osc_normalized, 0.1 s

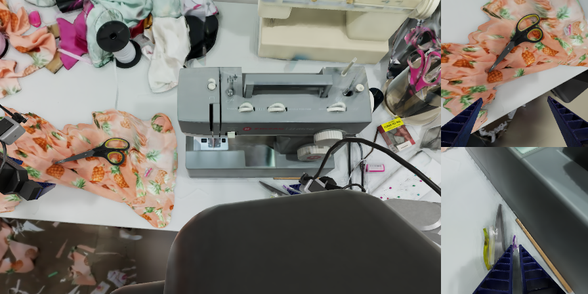R 219 -189 14, 46 56 -69, 77 -64 0, 12. L 315 410 161, 15 -24 -96, -63 -77 9, 102. Camera 136 15 850, 26 -3 -97, -13 -99 0

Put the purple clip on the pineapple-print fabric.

[-0.001, 0.008, 0.028, 0.000, 0.000, 0.000, 1.00, 0.000, 0.000, 0.000, 0.000, 0.000, 0.000, -0.99]
